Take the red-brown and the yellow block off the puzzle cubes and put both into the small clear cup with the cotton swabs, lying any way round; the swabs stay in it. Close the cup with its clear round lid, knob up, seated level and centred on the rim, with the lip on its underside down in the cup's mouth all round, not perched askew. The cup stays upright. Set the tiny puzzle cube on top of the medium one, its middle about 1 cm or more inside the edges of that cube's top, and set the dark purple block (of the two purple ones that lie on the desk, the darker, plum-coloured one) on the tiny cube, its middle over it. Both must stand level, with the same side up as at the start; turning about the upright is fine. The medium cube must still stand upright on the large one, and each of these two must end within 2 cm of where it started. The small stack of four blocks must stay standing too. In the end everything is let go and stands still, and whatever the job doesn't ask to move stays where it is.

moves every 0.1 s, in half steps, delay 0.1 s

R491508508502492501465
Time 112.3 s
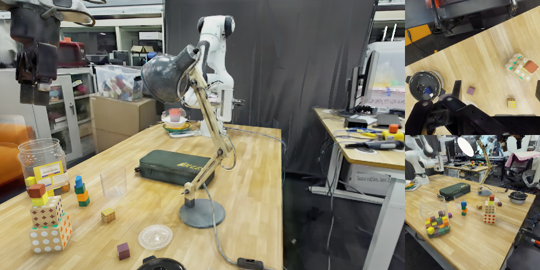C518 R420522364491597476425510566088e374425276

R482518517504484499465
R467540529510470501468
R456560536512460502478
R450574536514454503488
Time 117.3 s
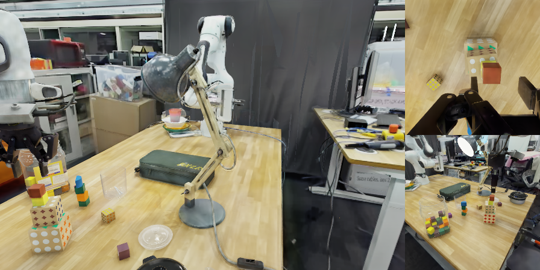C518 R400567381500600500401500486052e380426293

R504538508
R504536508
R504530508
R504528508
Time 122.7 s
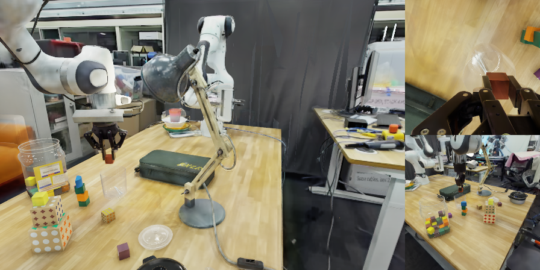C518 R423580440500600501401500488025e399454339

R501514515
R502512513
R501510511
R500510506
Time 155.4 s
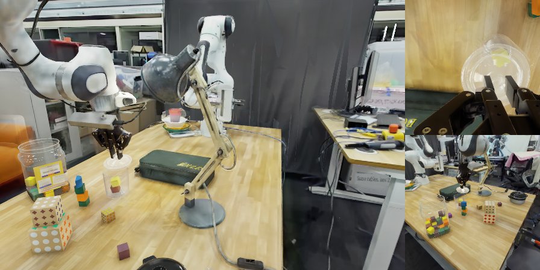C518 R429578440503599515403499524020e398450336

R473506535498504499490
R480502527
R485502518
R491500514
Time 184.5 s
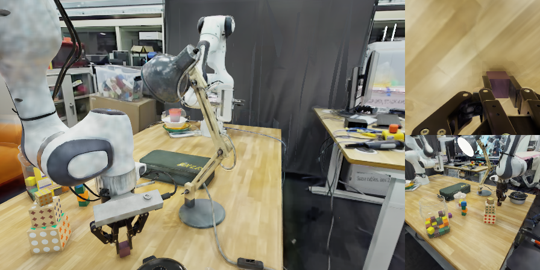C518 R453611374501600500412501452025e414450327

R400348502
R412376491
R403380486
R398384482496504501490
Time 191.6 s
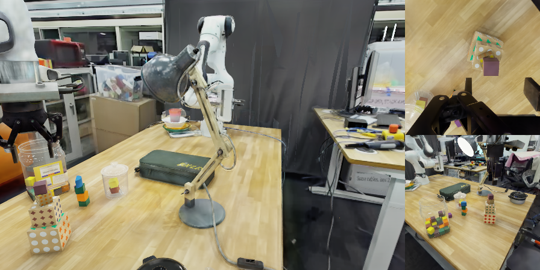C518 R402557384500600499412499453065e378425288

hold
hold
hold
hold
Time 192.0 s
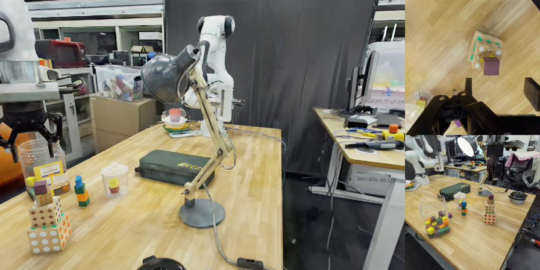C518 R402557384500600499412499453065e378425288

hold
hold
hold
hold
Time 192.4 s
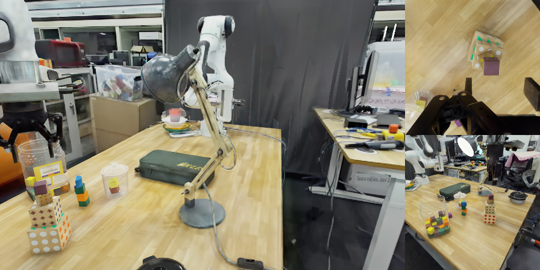C518 R402557384500600499412499453065e378425288

hold
hold
hold
hold
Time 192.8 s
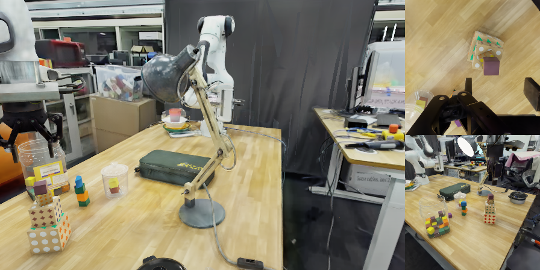C518 R402557384500600499412499453065e378425288

done
